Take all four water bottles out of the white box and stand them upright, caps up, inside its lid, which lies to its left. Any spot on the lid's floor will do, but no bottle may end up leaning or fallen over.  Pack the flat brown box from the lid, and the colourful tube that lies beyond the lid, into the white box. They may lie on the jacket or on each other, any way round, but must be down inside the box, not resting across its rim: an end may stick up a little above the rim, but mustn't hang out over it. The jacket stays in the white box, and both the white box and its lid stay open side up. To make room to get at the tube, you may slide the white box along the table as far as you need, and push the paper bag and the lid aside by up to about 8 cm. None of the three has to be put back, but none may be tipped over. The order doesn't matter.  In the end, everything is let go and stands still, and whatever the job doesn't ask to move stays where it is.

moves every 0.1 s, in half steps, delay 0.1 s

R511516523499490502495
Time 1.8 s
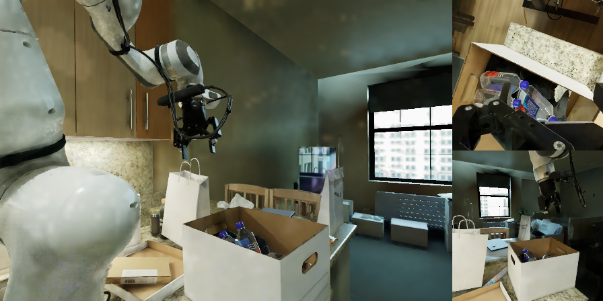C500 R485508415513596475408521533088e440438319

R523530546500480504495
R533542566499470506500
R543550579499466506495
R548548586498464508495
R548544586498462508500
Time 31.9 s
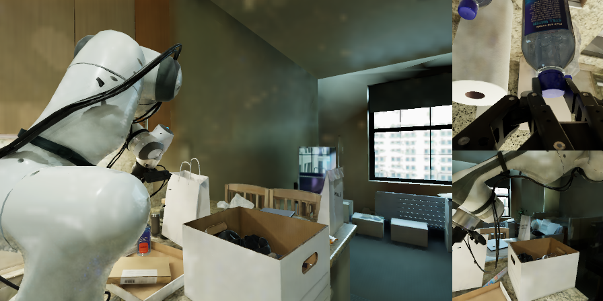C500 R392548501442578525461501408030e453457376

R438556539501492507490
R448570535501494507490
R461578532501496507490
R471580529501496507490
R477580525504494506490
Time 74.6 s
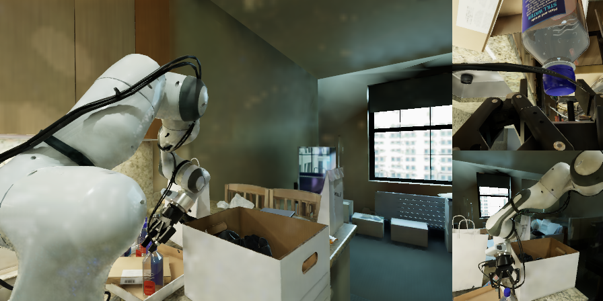C500 R433587449448570452568501427055e467467384

R505414494
R519398507499512493500
R527396522500524487500
R535428534499538479500
R538462537497546474500
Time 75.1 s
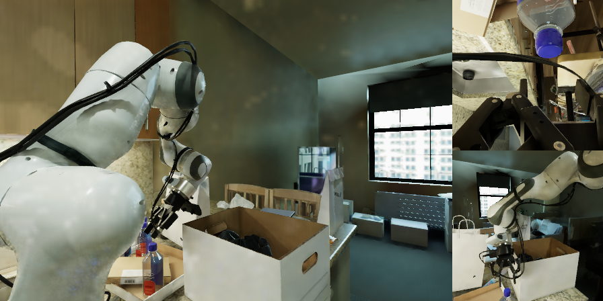C500 R436573450448572454566499424055e466461379

R540490543497550474500
R539506549497552472500
R538512555498554471505
R539510558499556469505
R538508560499556469505
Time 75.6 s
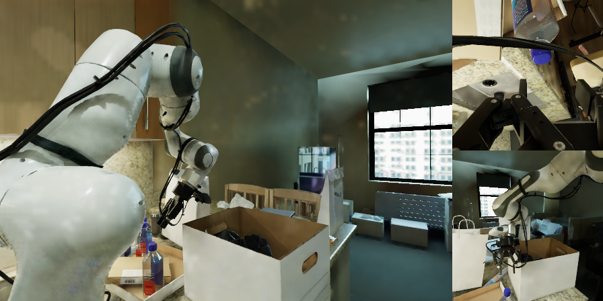C500 R445569456450580467542489410058e465457374

R538504560499556469500
R539504558499554469500
R539504558499554469500
R542506557500554467500
R545506556500554467500
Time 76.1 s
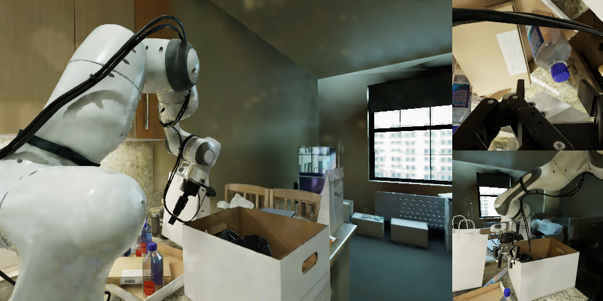C500 R452569466456588481511484402060e463455373

R547508555500552467500
R549506556498552466500
R549506556498552466506
R550506559499554464506
R548504562501554465505
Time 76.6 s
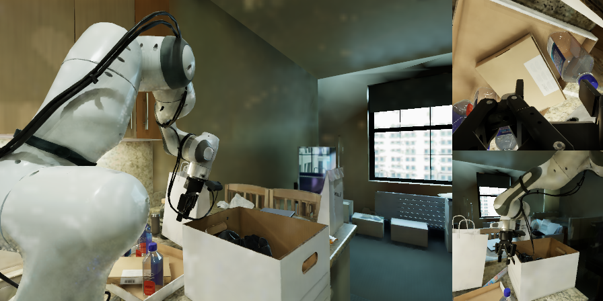C500 R461569473469595492479484404064e461454372

R549504565501554465500
R548504567502552468500
R549504569502552468500
R566512557501550470500
R584520548501548470500
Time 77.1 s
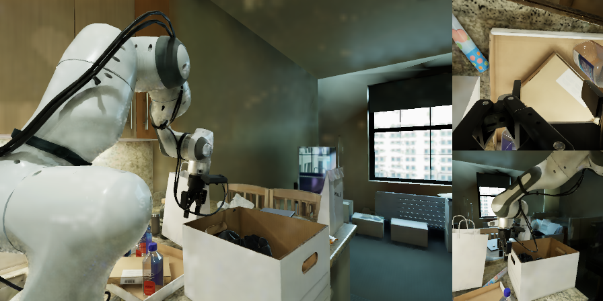C500 R469568480486599498449491415067e458454373

R571524537501536478500
R575526524501528483500e513522524
R580526513502522486500
R577524509504518486500
R569522499504514491500
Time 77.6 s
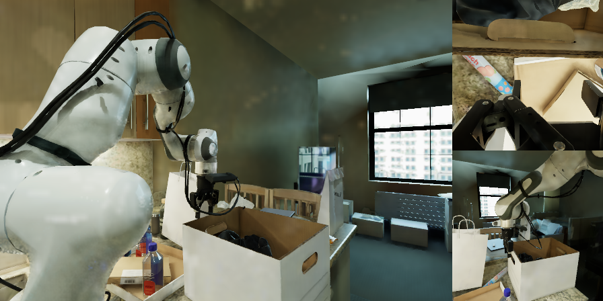C500 R483569480496600498434496425067e459455374

R559520488503510493500
R559516472503508495500
R564512457503504495500
R555508462503502495500
R566508449
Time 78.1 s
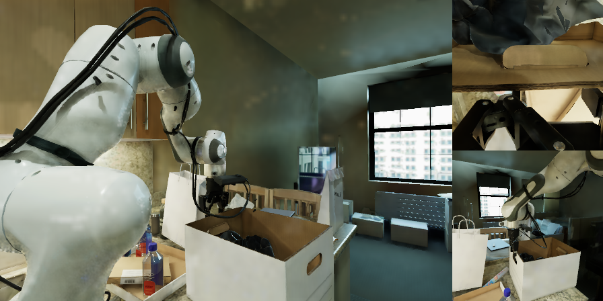C500 R493571476498600499431498428067e462455373

R572508441
R560508451
R566508444
R569506442
R557508454
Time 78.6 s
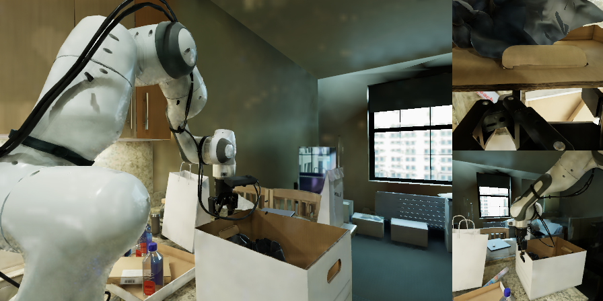C500 R502571467498600499431498428067e463452368

R541506468
R525506485
R493506519504494495500
R471506544506486496500
R452506566508480497500
